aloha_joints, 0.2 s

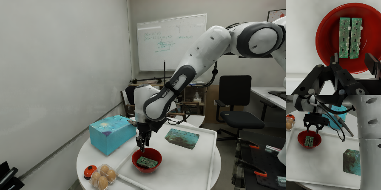R joints 27 44 -11 -98 12 141 9, 642 194 114, 1 0 -100, -3 100 0, 51. Camera 302 740 590, 50 -82 -27, -86 -51 -5
[0.464, 0.764, -0.188, -1.709, 0.206, 2.468, 0.159, 0.58]

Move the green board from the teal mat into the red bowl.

[0.494, 0.583, -0.221, -1.797, 0.169, 2.367, 0.189, 1.00]
